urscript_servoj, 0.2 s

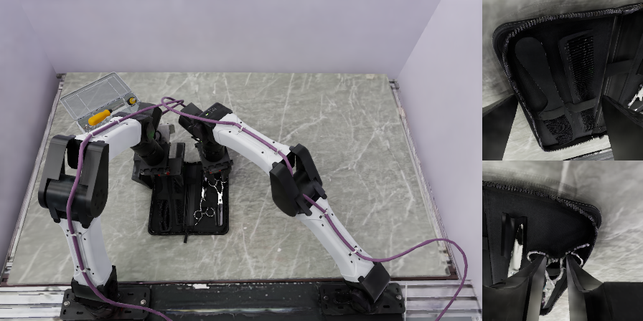R joints 46 150 138 -75 4 30, 335 45 21, 9 -1 -100, 26 -97 3, 21. L joints -12 111 72 -45 13 -10, 319 190 24, 6 -24 -97, -6 -97 24, 88. Camera -167 25 960, 51 -4 -86, -2 -100 4
servoj([0.7983, 2.6266, 2.4123, -1.3085, 0.0665, 0.5309]) # right
rq_move(194) # right
servoj([-0.2119, 1.9439, 1.2583, -0.7789, 0.2190, -0.1733]) # left
rq_move(1) # left

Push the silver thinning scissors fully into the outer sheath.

servoj([0.7917, 2.6514, 2.4597, -1.3232, 0.0545, 0.5098]) # right
rq_move(231) # right
servoj([-0.2231, 1.9513, 1.2488, -0.7475, 0.2515, -0.1710]) # left
